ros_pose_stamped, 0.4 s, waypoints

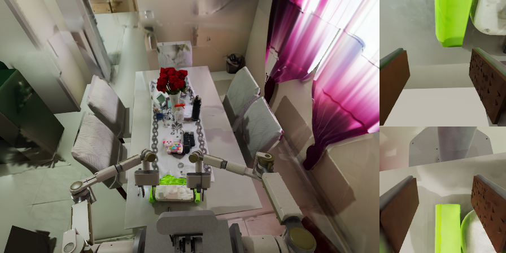R 333 -72 98, -62 2 -78, 5 100 -1, 46. L 368 247 102, -53 3 -85, -3 -100 -1, 53. Camera -73 -2 1302, 64 -2 -77, -4 -100 0
right_pose: {position: {x: 0.3327, y: -0.0720, z: 0.0975}, orientation: {x: -0.024, y: -0.944, z: -0.004, w: 0.330}}
right_gripper: {position: 0.0457}
left_pose: {position: {x: 0.3675, y: 0.2473, z: 0.1022}, orientation: {x: -0.961, y: 0.012, z: 0.277, w: 0.011}}
left_gripper: {position: 0.0526}

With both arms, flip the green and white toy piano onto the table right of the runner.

right_pose: {position: {x: 0.3320, y: -0.0697, z: 0.0976}, orientation: {x: -0.022, y: -0.944, z: -0.004, w: 0.328}}
right_gripper: {position: 0.0465}
left_pose: {position: {x: 0.3541, y: 0.2375, z: 0.0976}, orientation: {x: -0.945, y: 0.020, z: 0.325, w: 0.009}}
left_gripper: {position: 0.0521}
